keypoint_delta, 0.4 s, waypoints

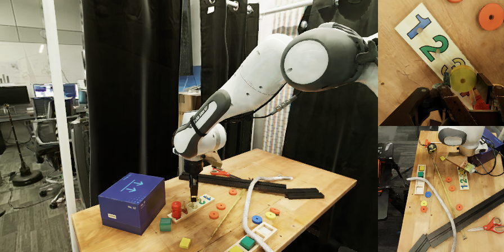R 7 474 739, 0 100 -1, 3 -1 -100, 35. Camera 537, -1 24 97, 100 2 0

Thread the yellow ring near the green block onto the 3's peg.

R496508505500500493499500507
